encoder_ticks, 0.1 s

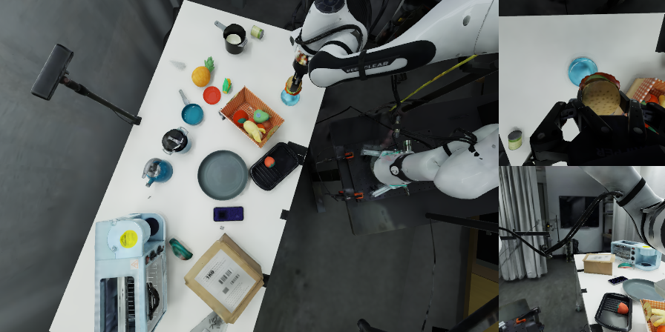R joints -56 20 7 -116 -3 135 -17, 393 -451 167, -1 0 -100, 49 87 0, 66. Camera 668 -52 886, -2 -10 -99, -98 18 0
1414,2276,2130,733,2014,3589,1856,66

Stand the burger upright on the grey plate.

1413,2278,2132,738,2014,3586,1857,25
